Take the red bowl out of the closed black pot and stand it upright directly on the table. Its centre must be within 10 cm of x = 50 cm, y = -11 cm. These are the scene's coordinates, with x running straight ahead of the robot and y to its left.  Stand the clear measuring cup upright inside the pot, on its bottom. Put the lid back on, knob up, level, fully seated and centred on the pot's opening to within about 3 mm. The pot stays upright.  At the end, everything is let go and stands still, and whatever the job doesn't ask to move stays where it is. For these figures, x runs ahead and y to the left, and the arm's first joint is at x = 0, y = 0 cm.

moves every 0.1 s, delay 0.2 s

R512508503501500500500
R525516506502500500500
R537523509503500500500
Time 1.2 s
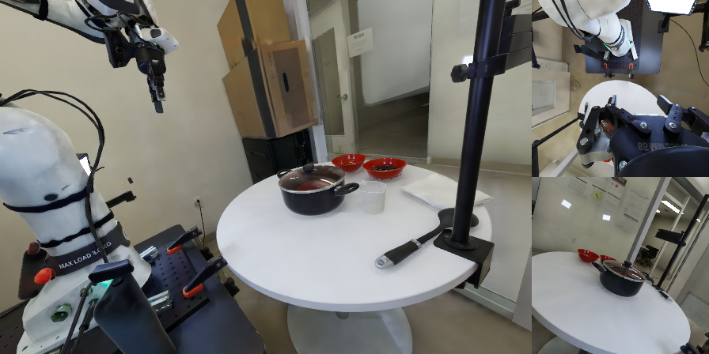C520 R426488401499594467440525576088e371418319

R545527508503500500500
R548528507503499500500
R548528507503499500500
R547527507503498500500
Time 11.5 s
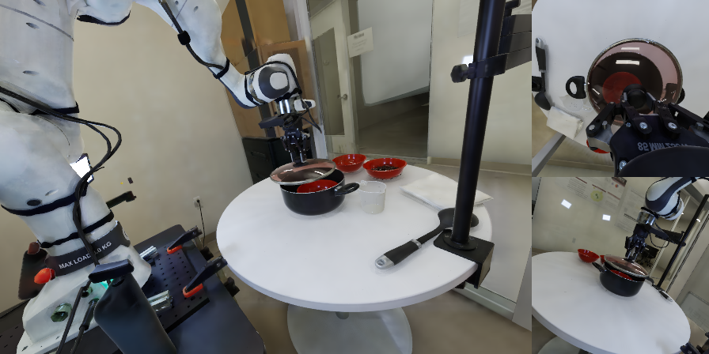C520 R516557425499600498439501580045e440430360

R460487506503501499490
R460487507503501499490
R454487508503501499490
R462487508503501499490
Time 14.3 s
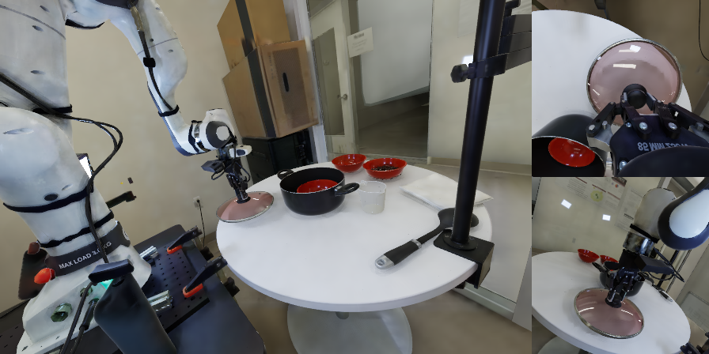C520 R457585431499600498440501580045e429429369

R507509513
R507506513
R507505513
R507504512
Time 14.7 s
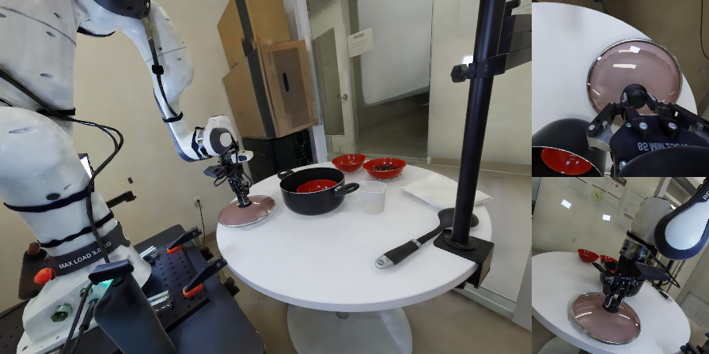C520 R457590431499600498440500580045e431431372

R507505512
R507502512
R507501510
R506501509
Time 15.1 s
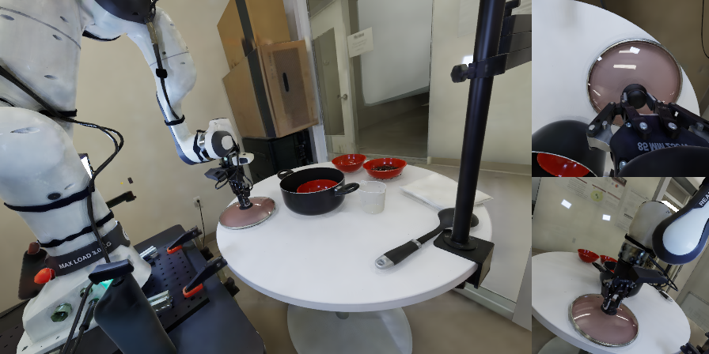C520 R457592432499600499439500580045e432433374

R506501509
R506501509
R506501509
R505501508
R503501506
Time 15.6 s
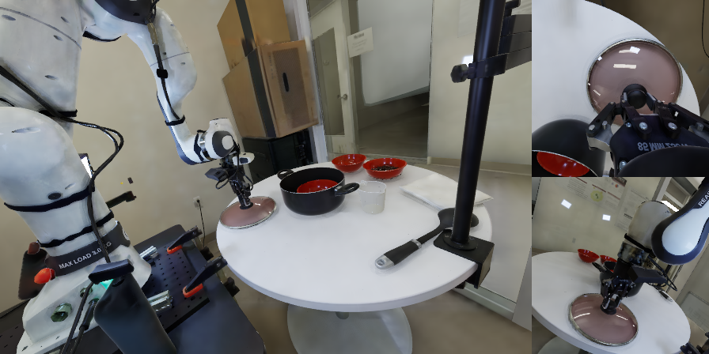C520 R458592433500600500440500580045e432433374

R501501503
hold
hold
hold
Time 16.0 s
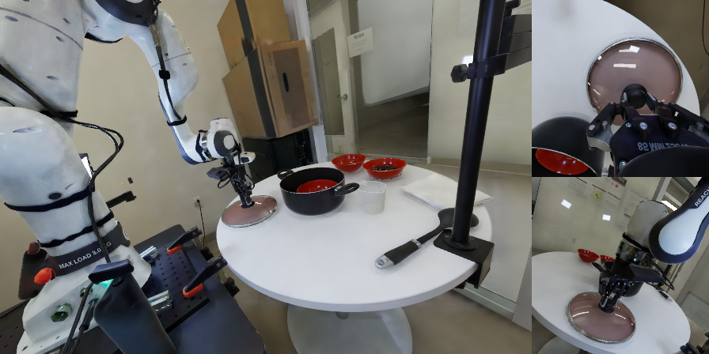C520 R459592434500600500440500580045e432434375

hold
R499501499500500501530
R499501499500500501530
R499501499500500501530
R499500499500500501522
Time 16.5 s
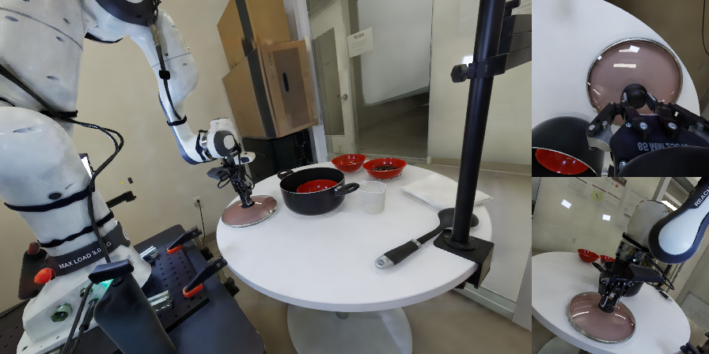C520 R459592434500600500440500580049e432434375

R499499499500500501513
R499498499
R499498499
R499498499
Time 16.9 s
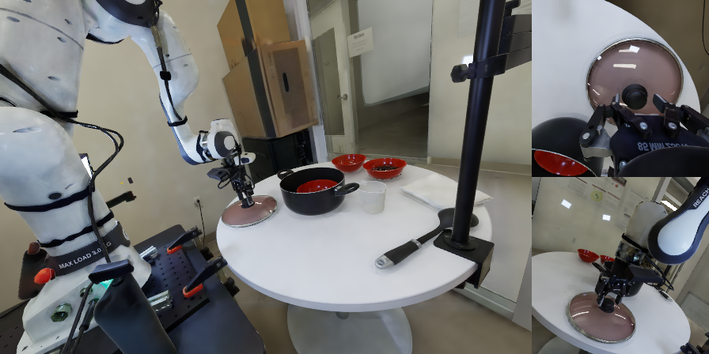C520 R459592434500600500440500580075e433434375

R500498499
R499499499
R499499499
hold
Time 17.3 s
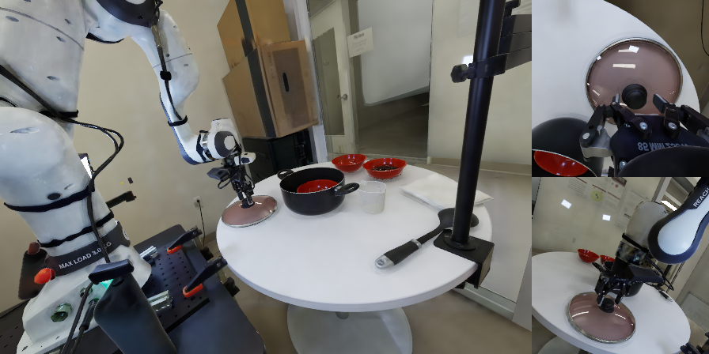C520 R459592434499600500440499580075e433434374

R499499499
R503477498
R507454498
R522439498
R536431496
R544441493
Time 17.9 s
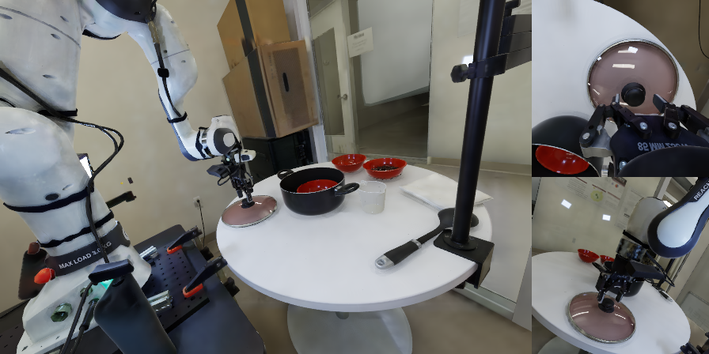C520 R460585435498600500440499580075e432431370

R545455493
R543468495
R543481497501493501490
R544488500502487503490
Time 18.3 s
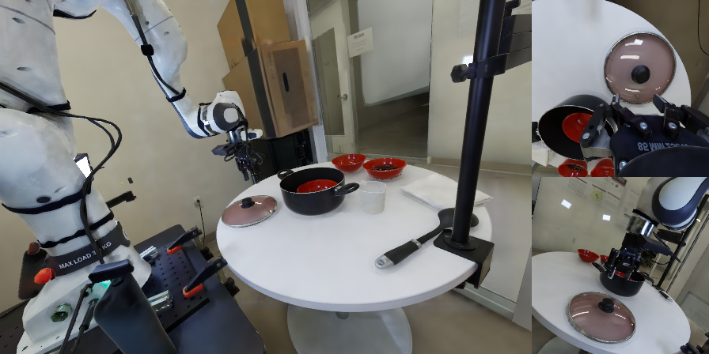C520 R472570433499600500440500580075e428425362

R535494501502487503492
R538500503503486504489
R540505504503484504489
R539507505503484504492
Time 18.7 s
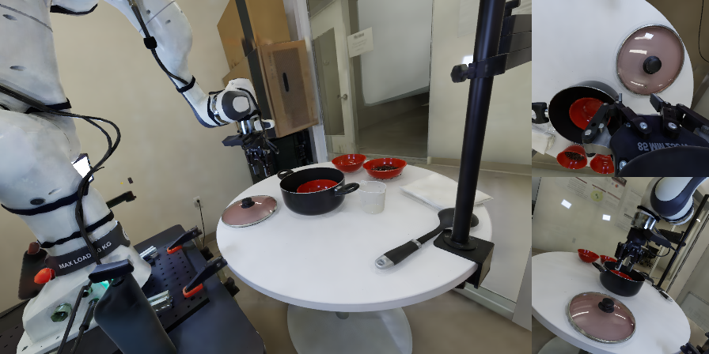C520 R485565431498600501432498573063e431425360

R544509505503484505490
R545510506504484505489
R544511507504485505491
R534510507503489504500
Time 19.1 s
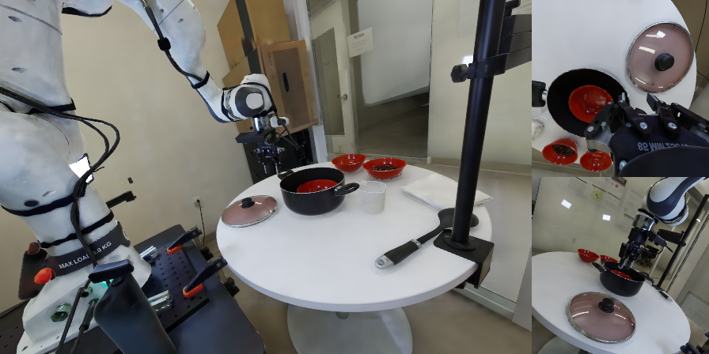C520 R497565430494600503419493559042e438429359

R529510507502491503489
R524508508502492503489
R522507507502492502492
R521506506502493502500
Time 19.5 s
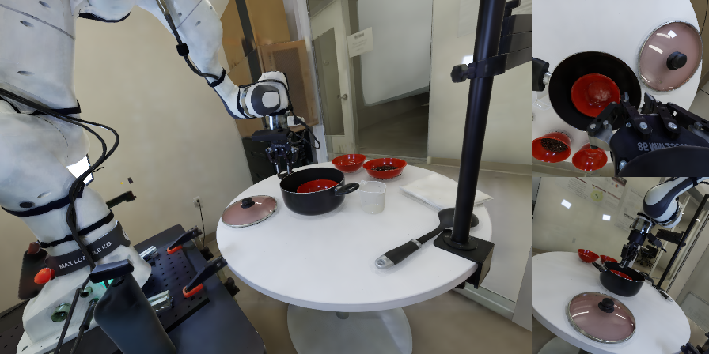C520 R506567430490599504414490550036e444433358

R519506504502494501500
R517506504501495501500
R515507503501496501500
R514506503501497501500
